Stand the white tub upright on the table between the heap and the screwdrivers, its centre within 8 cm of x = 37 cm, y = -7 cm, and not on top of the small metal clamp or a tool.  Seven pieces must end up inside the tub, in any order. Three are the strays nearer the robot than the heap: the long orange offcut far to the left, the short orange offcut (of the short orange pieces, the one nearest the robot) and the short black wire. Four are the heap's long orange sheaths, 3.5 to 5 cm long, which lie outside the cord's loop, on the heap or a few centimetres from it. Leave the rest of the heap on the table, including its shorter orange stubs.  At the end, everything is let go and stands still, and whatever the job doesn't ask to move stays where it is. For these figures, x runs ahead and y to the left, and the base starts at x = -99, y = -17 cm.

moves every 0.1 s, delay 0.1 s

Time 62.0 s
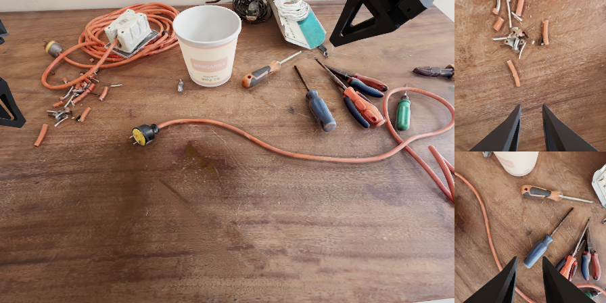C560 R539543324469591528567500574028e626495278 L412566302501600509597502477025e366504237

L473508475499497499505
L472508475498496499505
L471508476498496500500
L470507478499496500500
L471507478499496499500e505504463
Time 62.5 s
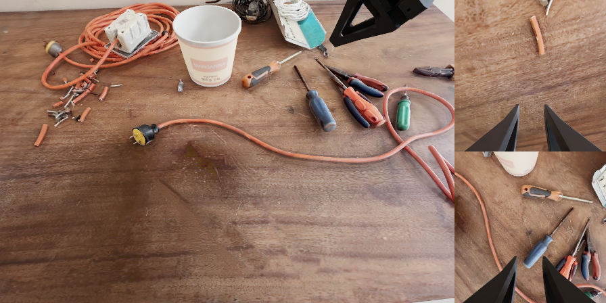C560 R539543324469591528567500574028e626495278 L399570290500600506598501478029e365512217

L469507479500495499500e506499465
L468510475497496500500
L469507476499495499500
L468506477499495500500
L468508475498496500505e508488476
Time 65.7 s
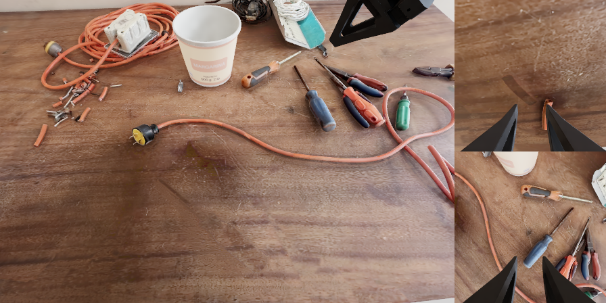C560 R539543324469591528567500574028e626495278 L363578260499600501599501490032e374498190

L512504487498503499500e504489497
L511503489498503499500e504489499
L509502488497502500500
L508499493
L508500493
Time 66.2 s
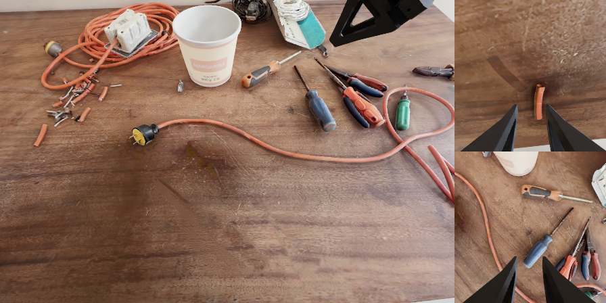C560 R539543324469591528567500574028e626495278 L366579255500600500599500489032e377495186

L508501492
L508502492499503500500
L507502495498503500500
L507503497498502500500
L507503498
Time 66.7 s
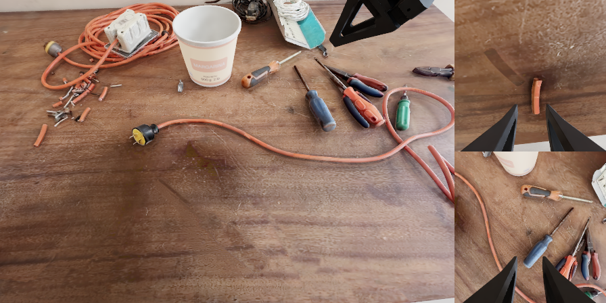C560 R539543324469591528567500574028e626495278 L367578253500600502599500489032e378494184

L507503498498503499500
L506503497498503499500
L504503498
L503502499
L502501500
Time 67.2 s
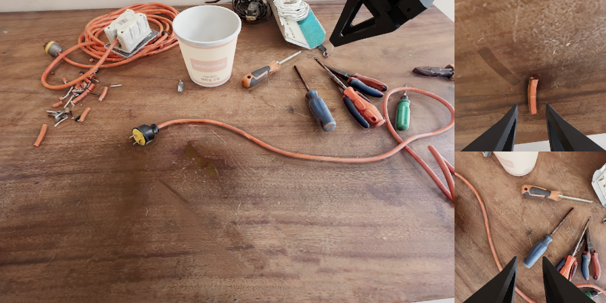C560 R539543324469591528567500574028e626495278 L368579252500600500599500488032e378494184

hold
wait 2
L501503501
L502505502
L503505502
L503504503
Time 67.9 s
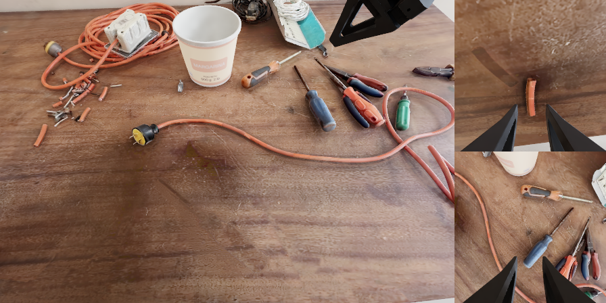C560 R539543324469591528567500574028e626495278 L368580252501600500599499487032e377494185

L503505504
L503504504
L503505502
L501506501
L501505501
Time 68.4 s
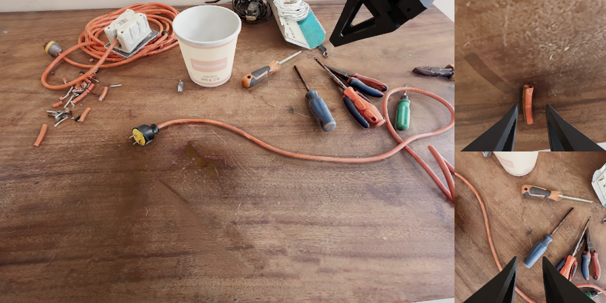C560 R539543324469591528567500574028e626495278 L369583253500600500599499487032e377495186

L500504502
L499504503
L499506502
L500500500
hold
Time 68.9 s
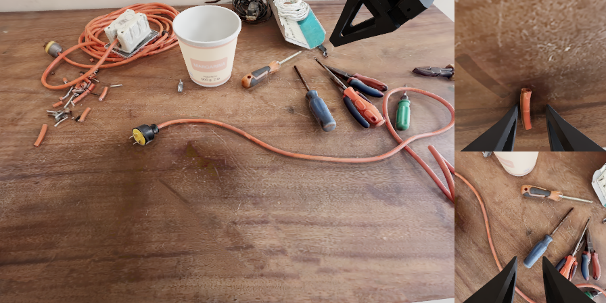C560 R539543324469591528567500574028e626495278 L370585253501600500599499486032e376495187

L500499500
L500498500
L500497500
L500497500
L500497501500500500467
L500498501501500500467
L499498502501500500481
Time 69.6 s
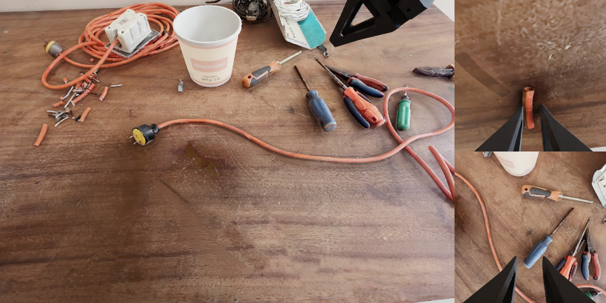C560 R539543324469591528567500574028e626495278 L370585252500600499599499486014e376495187

L500498502501500500491
L499498501501500500491
L499498501500500500491
L499481501
L499463502
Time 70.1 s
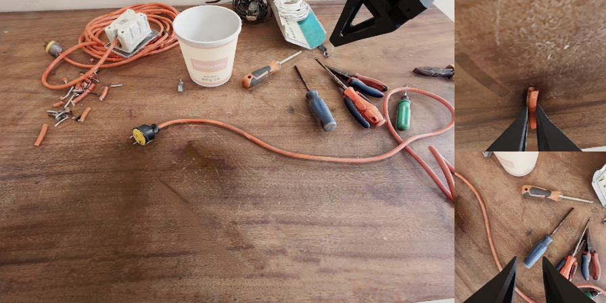C560 R539543324469591528567500574028e626495278 L370584252501600498599499486009e376495187

L497471502503499502491
L498490500
L501501499e500495503
L501501499e500495504
L500501498
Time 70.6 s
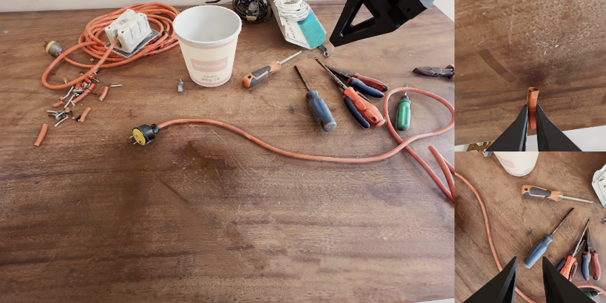C560 R539543324469591528567500574028e626495278 L370575253500600500599500487009e379493183

hold
hold
L511496510
L522494519501500499491
L531494525502503498491
L532494525501503499491e491497520
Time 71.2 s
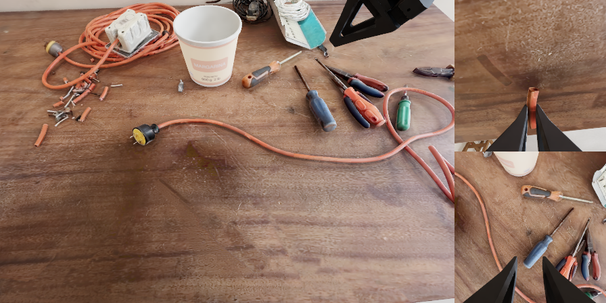C560 R539543324469591528567500574028e626495278 L373574257499600501599501489009e378493185

L532493526502502499491e491496522
L532494524501503499491
L532494525501502498491
L532493525501502499491
L532493526502503499491
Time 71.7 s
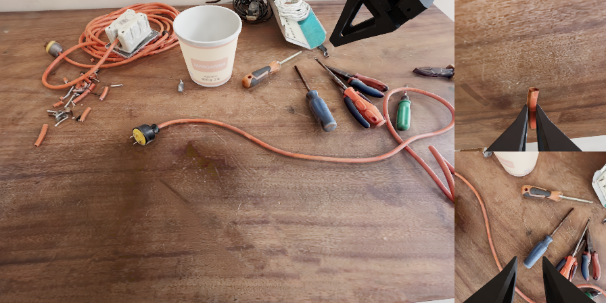C560 R539543324469591528567500574028e626495278 L387570268499600502600501491009e373494195

L533493526503503498491e489506530
L532493526502502498491e489506533
L531494523501502500491
L533494525502503499491
L533494525502503499491
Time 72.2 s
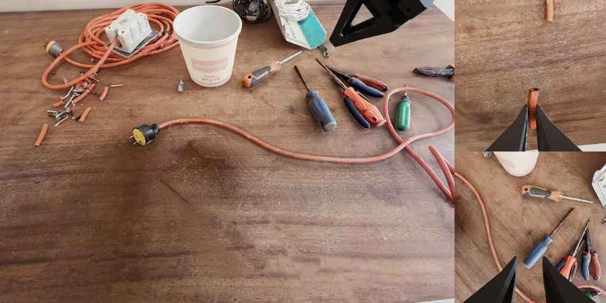C560 R539543324469591528567500574028e626495278 L401566280500600505600500492009e368500210

L530492526503502499491
L532492527503502499491
L530490528504502500491
L532490528504503498491
L530490527504502499491
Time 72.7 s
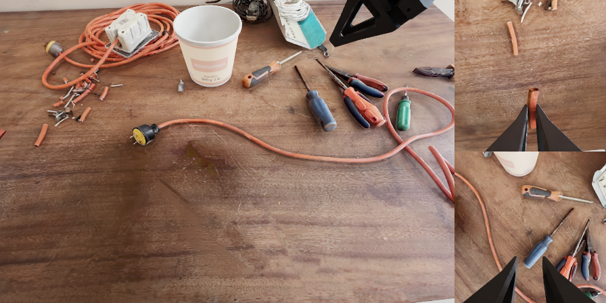C560 R539543324469591528567500574028e626495278 L415564292501600507600500492009e365510231

L528492526
L528493524501502501491
L528495525501501500491
L526493526
L525493528501499500491
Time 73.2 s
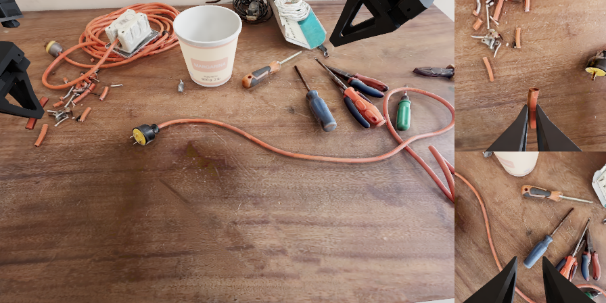C560 R539543324469591528567500574028e626495278 L429559304502599511600500490009e369509253

L524492529
L525493528501500501491e521483539
L525493528e523481536
L523491530502500501491
L524493530502500500491
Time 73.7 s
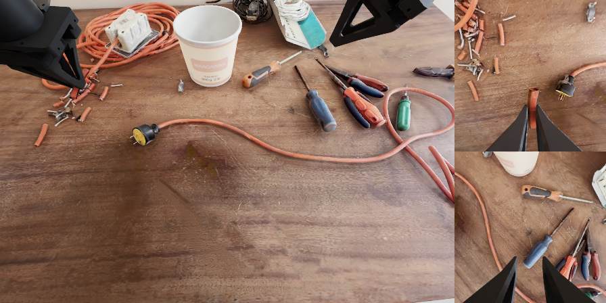C560 R539543324469591528567500574028e626495278 L443556315502599514599500488009e379503273

L524492529502501500491
L525491530e525480526
L525489531502500500491e527476524
L522488533504500502491
L523493530
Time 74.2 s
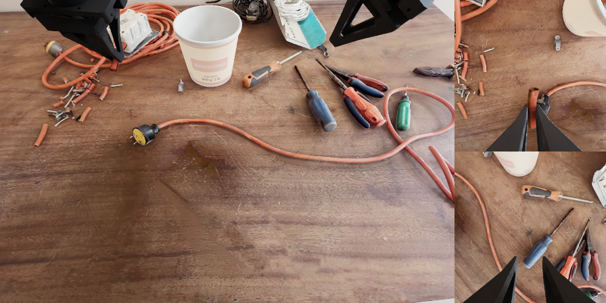C560 R539543324469591528567500574028e626495278 L457552327503599516599500485009e391497286

L523495530
L524494530501498500491e530482519
L525494531502497500491e531481518
L522491533504496502491
L524494532503496501491
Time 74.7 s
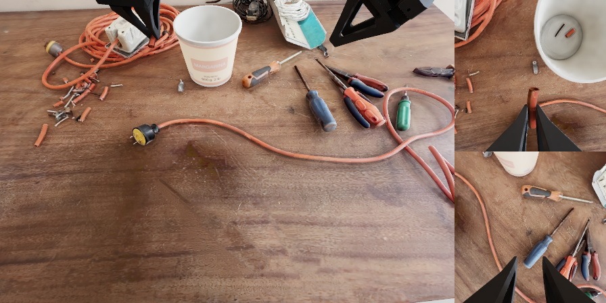C560 R539543324469591528567500574028e626495278 L470550339504598518599499484009e405492296

L524497531502496500491
L524499532502495500491
L524499532502494500491e535492515
L525505531502494500491e537495515
L521508530502493502491
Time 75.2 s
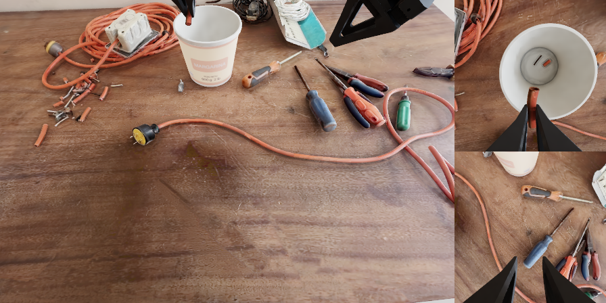C560 R539543324469591528567500574028e626495278 L484549351504598521599499488009e420491305

L517515528502493501491
L514526523501494501491
L506539514499496501491
L501537508499497501491
L497531505
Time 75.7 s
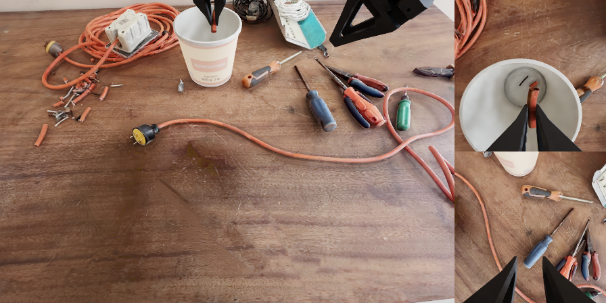C560 R539543324469591528567500574028e626495278 L493558360502597524600499494009e432496311

L498524505
L499520504
L499518504
L498515504
L498512504
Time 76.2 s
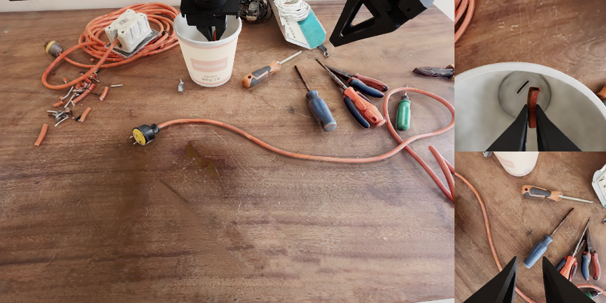C560 R539543324469591528567500574028e626495278 L493568360502597523600500495009e432503312

L498509504
L498510504
L499511504
L498511504
L499509504
